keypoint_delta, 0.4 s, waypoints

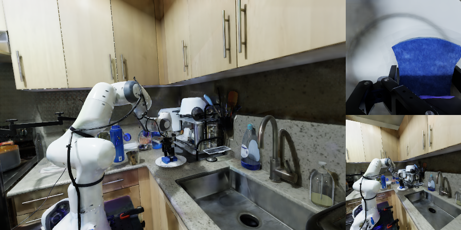R -59 457 1180, 1 100 -3, -50 3 86, 73. Camera 632, -1 11 99, 100 6 0

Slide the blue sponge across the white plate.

R503499503499503512500498502
